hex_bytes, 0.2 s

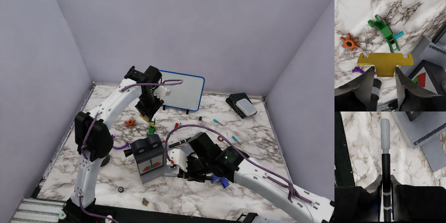R 104 680 231, -52 85 10, 11 -4 99, 15. L -71 648 497, 18 96 20, 74 0 -67, 37. Camera 810, 2 78 63, 100 -3 0

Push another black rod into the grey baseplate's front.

78E9237C18B77BB70FFFF800800800800800800C3E
